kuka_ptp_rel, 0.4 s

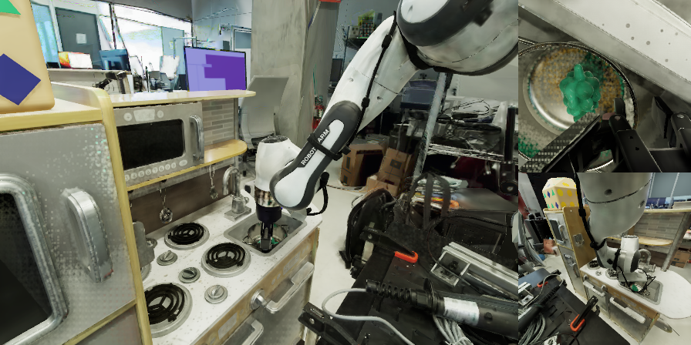R joints -27 73 16 -85 -41 155 -19, 639 -121 54, 4 -4 -100, -56 83 -5, 27. Camera 241 396 549, 60 -71 -36, -75 -66 3

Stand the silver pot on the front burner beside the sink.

PTP_REL {A1 0.05, A2 -0.07, A3 -0.12, A4 -0.06, A5 0.25, A6 0.03, A7 -0.49}
GRIP(0.4)
